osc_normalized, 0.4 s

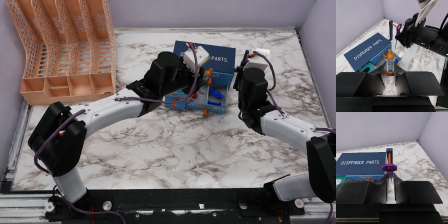R 403 -242 167, 96 -18 -19, -19 -98 0, 14. L 347 -88 211, 53 -80 -26, -83 -55 0, 21. Camera -178 32 917, 50 -1 -87, -2 -100 1

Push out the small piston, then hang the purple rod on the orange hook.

[-0.014, 0.001, 0.004, 0.000, 0.000, 0.000, 1.00, 0.000, 0.000, 0.000, 0.000, 0.000, 0.000, 0.99]
